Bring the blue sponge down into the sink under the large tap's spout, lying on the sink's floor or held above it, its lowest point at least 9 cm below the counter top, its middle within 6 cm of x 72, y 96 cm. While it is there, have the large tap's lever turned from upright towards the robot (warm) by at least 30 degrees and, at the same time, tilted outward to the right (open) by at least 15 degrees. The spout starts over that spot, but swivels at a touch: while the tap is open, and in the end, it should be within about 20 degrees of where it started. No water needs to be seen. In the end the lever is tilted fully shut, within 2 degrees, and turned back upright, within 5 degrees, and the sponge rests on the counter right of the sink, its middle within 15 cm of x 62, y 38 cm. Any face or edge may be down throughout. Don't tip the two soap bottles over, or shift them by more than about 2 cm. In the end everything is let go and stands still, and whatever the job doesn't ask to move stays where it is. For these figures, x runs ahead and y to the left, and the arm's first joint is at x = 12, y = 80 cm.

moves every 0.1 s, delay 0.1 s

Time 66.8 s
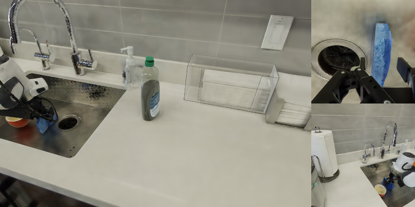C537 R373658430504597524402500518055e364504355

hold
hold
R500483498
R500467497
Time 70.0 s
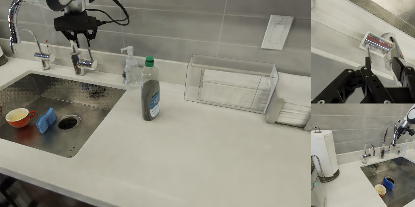C537 R425581462491593536402498481040e398487330

R516508509
R514507507
R509504506
R505501504
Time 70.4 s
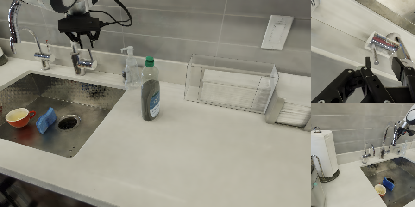C537 R428583464492593536402499482040e399489332

R502499502
R500498500
R499498499
R499499498
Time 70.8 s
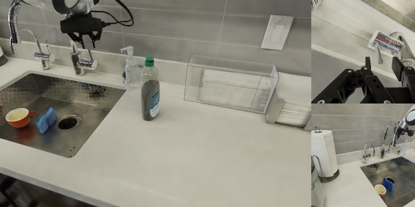C537 R429583465493593536402500482040e399490333

R499499498
R499499498
R499499498
R499499498
R499499498
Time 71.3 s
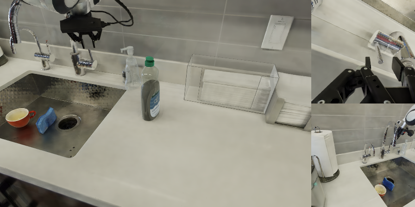C537 R429583465493593536402500482040e399490333

R499499498
R498510502500500500489
R497518506500500500489
R496524509500500500491
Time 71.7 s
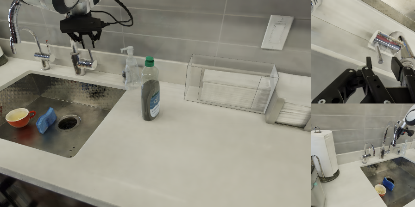C537 R429584465493593536402500483033e399491333

R497523510
R499521513
R502517515
R504515515504501500500
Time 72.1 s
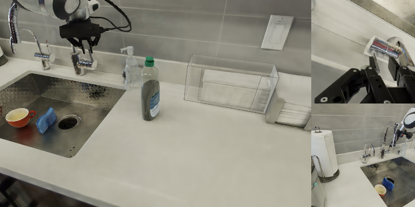C537 R427590465493594534402499482029e399493335

R504514515504501500500
R504514515503500500500
R503513515503500500500
R503512515503500500500
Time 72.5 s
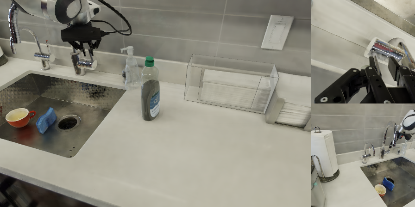C537 R426593466493594534402499482029e399495336

R503512514503500499500
R503509513503500499500
R504507512503501499500
R504504511504501500500
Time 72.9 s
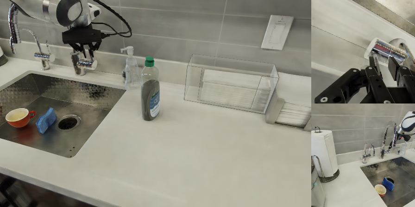C537 R426595467493594534402499482029e399497338

R504504510504501500500
R504504509503501500500
R504504509503501500500
R503504508
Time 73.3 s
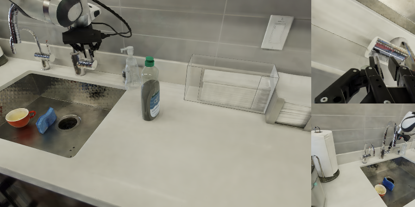C537 R426595468493594535402499482029e399498338

R502503506
R501501504
hold
hold
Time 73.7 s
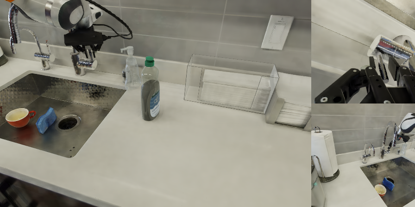C537 R427597470493593536401499483029e399499339

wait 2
R500500498
R500500498
R500500498
R499500498
R499500498
R499500498
R499500498500499500471
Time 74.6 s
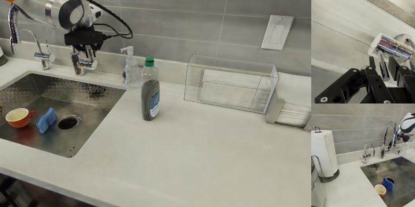C537 R427596471493593537401500483029e399500339

R499500498500499500471
R499500498500499500475
R499500498500499500485
R500500498500499500489
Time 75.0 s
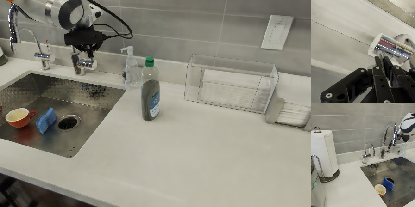C537 R427596470493593537401500483011e399500339

R499500498500499500489
R499500498500499500489
R499500498
R499500498
R499500498
R500500498
R500500497501500501490
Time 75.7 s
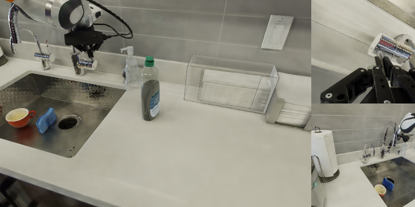C537 R427596470493593537402500483011e399500339

R500500497503500501490
R500501495507500502490
R500501494511500503490
R501502492513500504490
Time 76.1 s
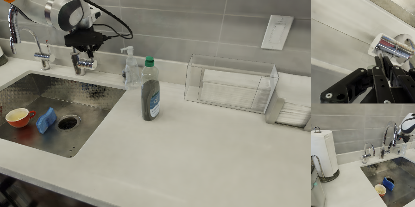C537 R427596470493591540402501482011e401499338

R501503491515500505490
R501503491516500505490
R501503491516500505490
R501504491516499505490
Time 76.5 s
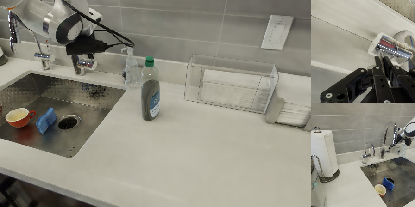C537 R428597469491584553402501481011e406498332

R501504492516499506490
R501504492516498506490
R502504493515498506490
R502504494514499506490
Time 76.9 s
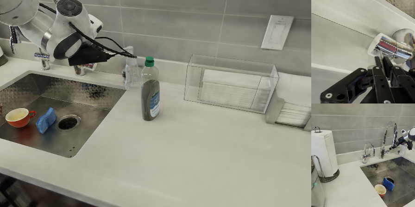C537 R428598467487574566402502478011e414502326

R502504495513499506490
R502503495512499505490
R501503496511499505490
R501503496511499505490
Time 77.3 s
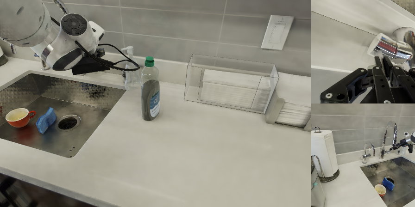C537 R428599466484565574403503476011e422510320

R501503496511499505490
R501503496510498505490
R501503497510498505490
R501503497510498505490
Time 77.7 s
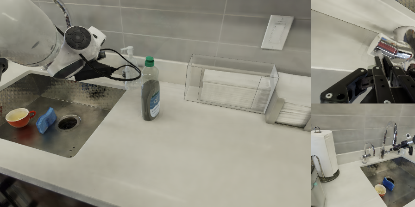C537 R429600466481557580403504474011e427519315

R501503497510498504490
R501503497510498504490
R501503497510498504490
R501503498508499504490
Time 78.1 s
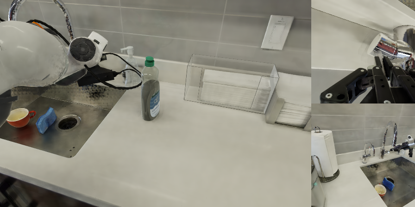C537 R429601465478550584404505472011e430528310

R501502498507499504490
R501502498505500504490
R501502499503500504490
R501501499501500504490
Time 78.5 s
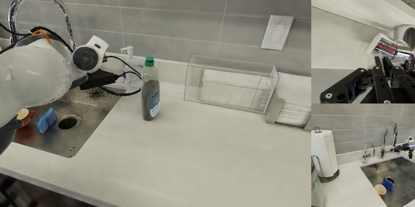C537 R429601465477545586405506471011e432535307

R501501499501500504490
R501501499500500503490
hold
hold
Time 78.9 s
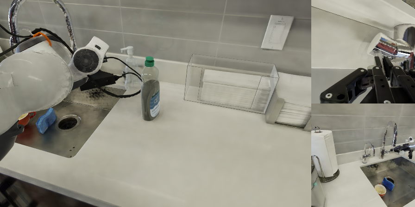C537 R429601465476543587404506471012e432536307

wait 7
R501501499498500503490
R500501499497501502490
R500500500495501502490
R500499500492502502490
R500498500490503501490
R499498500488503500490
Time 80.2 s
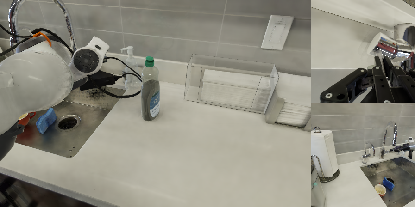C537 R429601465477544587404504472012e432535307

R499497501486503499490
R499497501486503499490
R499497501485503499490
R499497501485503498490
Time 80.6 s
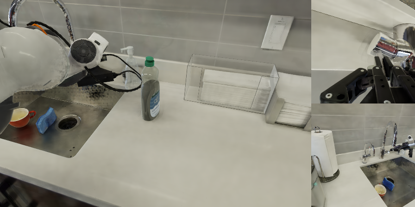C537 R429600465478550584404502474012e430527311

R499497501485503498490
R499497501484503498490
R499496502483503498490
R499496502483503497490
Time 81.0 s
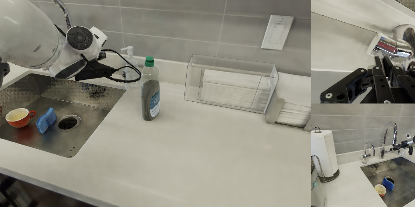C537 R428600466480559578403500476012e426517316

R498495503482504497490
R498494505482504497490
R498492506481504497490
R497491508480504496490
